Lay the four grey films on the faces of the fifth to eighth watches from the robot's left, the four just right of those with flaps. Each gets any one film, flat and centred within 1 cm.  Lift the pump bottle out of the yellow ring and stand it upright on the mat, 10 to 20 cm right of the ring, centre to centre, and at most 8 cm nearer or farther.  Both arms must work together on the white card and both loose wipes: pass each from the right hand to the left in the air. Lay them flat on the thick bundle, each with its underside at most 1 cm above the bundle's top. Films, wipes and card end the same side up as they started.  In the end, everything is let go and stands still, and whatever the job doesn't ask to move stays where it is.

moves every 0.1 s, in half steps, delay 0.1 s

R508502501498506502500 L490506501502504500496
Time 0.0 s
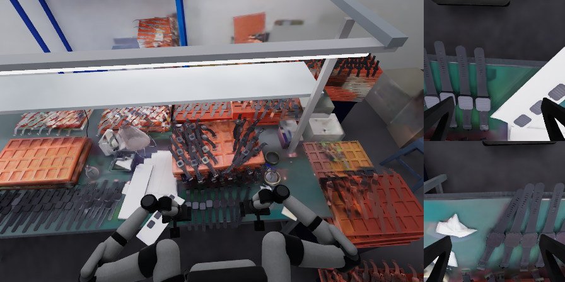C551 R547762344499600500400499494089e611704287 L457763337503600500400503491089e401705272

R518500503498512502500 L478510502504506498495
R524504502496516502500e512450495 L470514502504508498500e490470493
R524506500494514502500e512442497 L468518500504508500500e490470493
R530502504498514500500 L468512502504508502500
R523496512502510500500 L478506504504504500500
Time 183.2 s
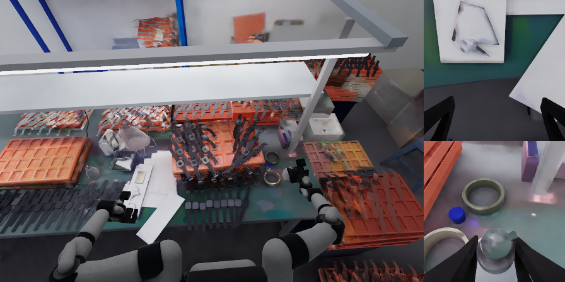C551 R612766413481549585598500521034e599690305 L391769342501598519600501493088e401671268

R540494499
R536492503
R522490506
R516498507
R514508507
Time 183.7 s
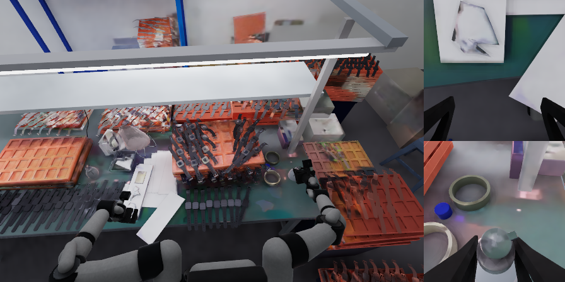C551 R621766412482549585598500521034e599692306 L391769342501598519600501493088e401671268

R516512507
R516510505
R514506507
R512502507
R507496509
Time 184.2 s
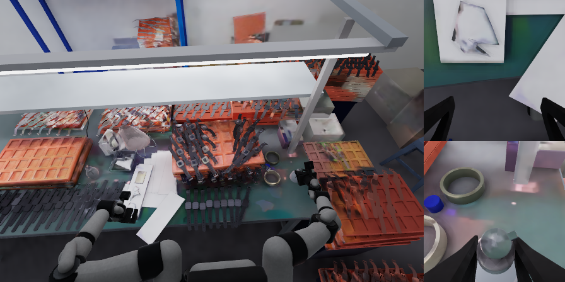C551 R625771412482549585598500521034e596697308 L391769342501598519600501493088e401671268

R503500508
R501502508
R501502508
R502502506
R502500506
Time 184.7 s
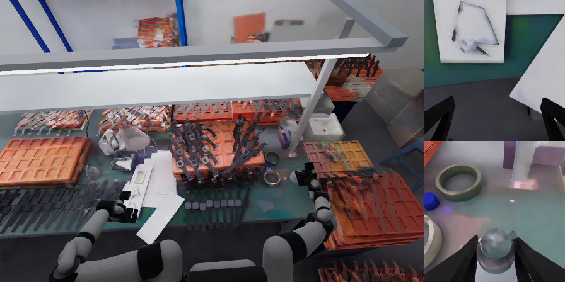C551 R626774412482549585598500521034e594700310 L391769342501598519600501493088e401671268

R502498506
R501498508
R503498508
R502498506
R500500506e498508502
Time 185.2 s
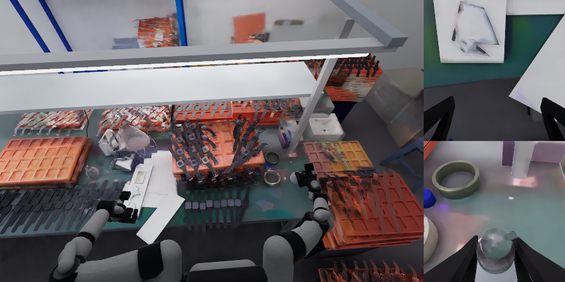C551 R627776412482549585598500521034e592702312 L391769342501598519600501493088e401671268

R502500506
R502502504
R502504504
R502504504
R500504504
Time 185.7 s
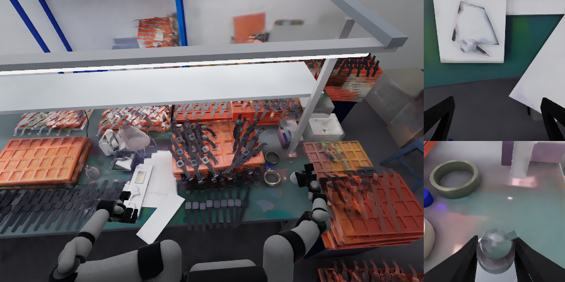C551 R627777413482548586598500521034e591704313 L391769342501598519600501493088e401671268

hold
hold
hold
hold
R500502500500502500540
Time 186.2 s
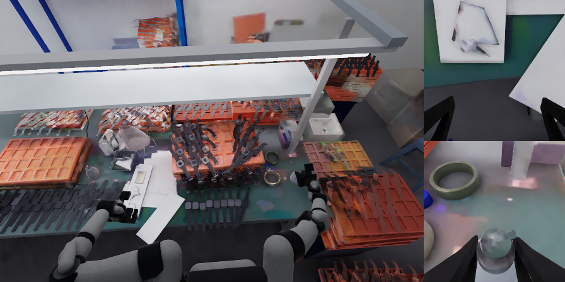C551 R627777413482548586598500521034e590705313 L391769342501598519600501493088e401671268

R500500500500502500540
R500498502500500500529
R504494502502500500508
hold
hold
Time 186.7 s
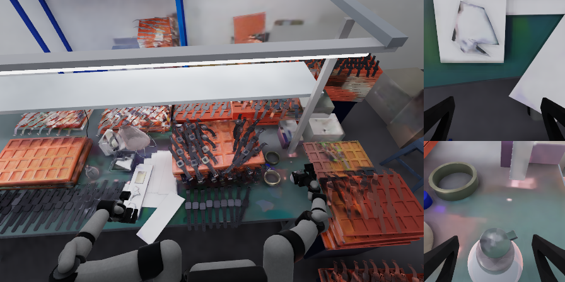C551 R627777413482547586598500520074e590705313 L391769342501598519600501493088e401671268

hold
R503494490
R506488478
R513476479
R523460484504504498500
R519464483
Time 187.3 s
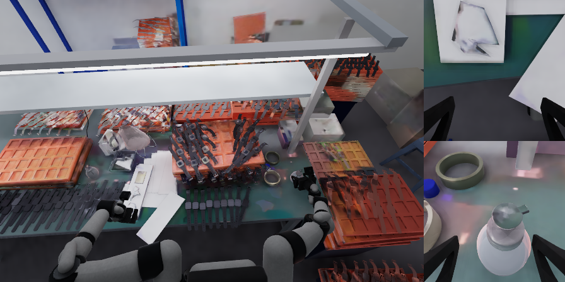C551 R627778408480549585598501522074e594702309 L391769342501598519600501493088e401671268

R513474479
R509480487
R509478489
R507476486
R507476480
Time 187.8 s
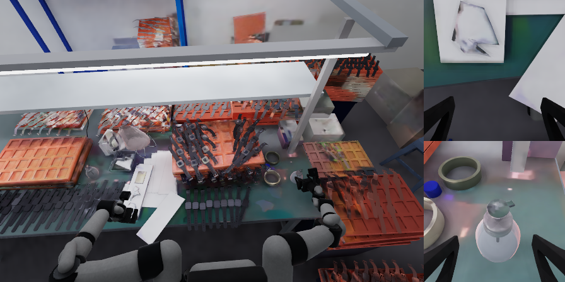C551 R628774403481548585598501521074e600696304 L391769342501598519600501493088e401671268

R513474479
R511474481
R511476485
R507480486
R505482488
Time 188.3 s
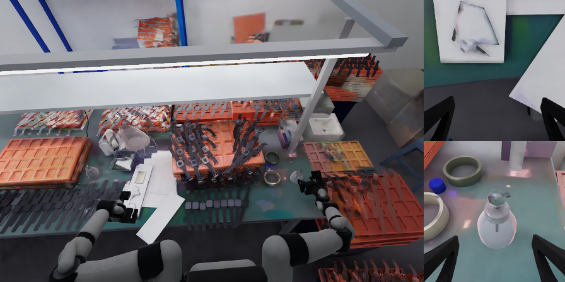C551 R630771398481548586598501521074e603691299 L391769342501598519600501493088e401671268

R505482490
R507482490
R507482492
R505484492
R502484494
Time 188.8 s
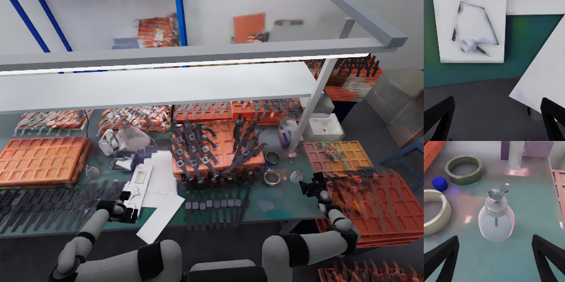C551 R631769394481548585598501521074e605688296 L391769342501598519600501493088e401671268

R502486496
R504486496
R504486496
R502486496
R502486496
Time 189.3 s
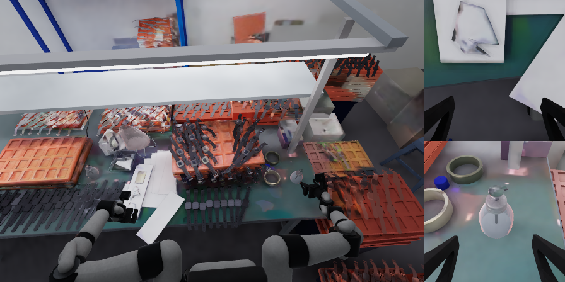C551 R631768392481548585598501521074e606686295 L391769342501598519600501493088e401671268

R502486496
R504486494
R502486494
R502486496
R502486498
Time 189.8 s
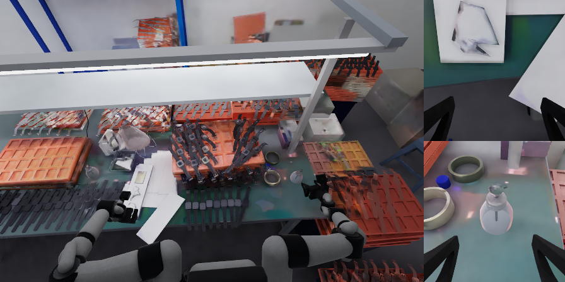C551 R632767390481548585598501521074e607684293 L391769342501598519600501493088e401671268

R502490500
R502490502
R500492504
R500492504
R500492504
R500492504
R500494502
hold
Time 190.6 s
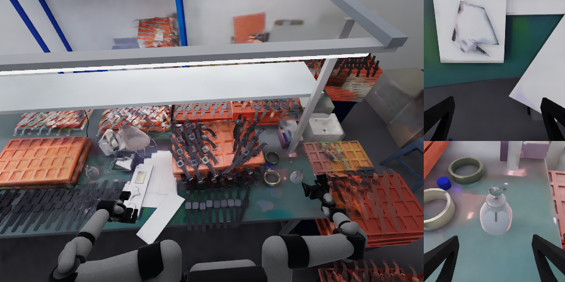C551 R632765389481548586598501521074e607683292 L391769342501598519600501493088e401671268

hold
hold
hold
hold
hold
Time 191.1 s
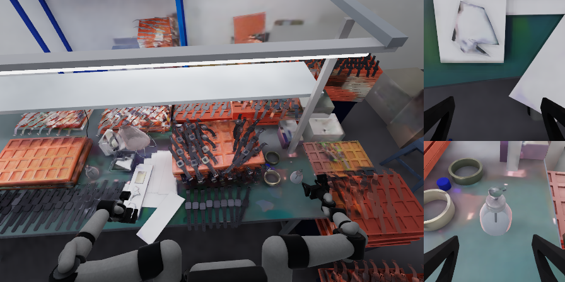C551 R632765389481548586598501521074e607683292 L391769342501598519600501493088e401671268

hold
hold
hold
hold
hold
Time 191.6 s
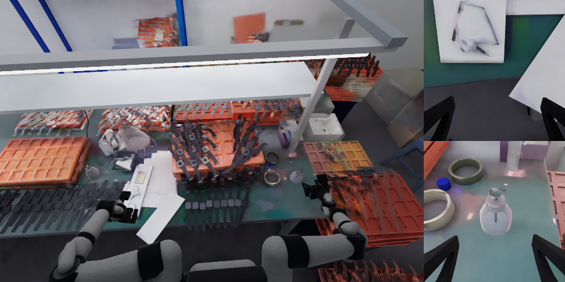C551 R632765389481548586598501521074e607683292 L391769342501598519600501493088e401671268

hold
hold
hold
hold
hold
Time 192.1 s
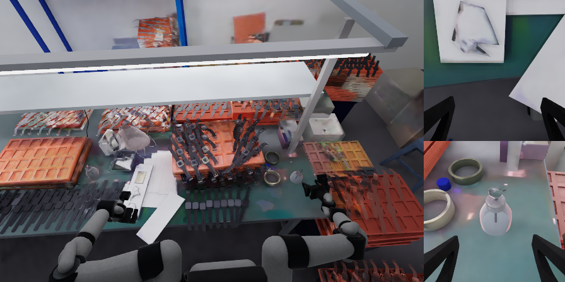C551 R632765389482548586598501521074e607683292 L391769342501598519600501493088e401671268

done
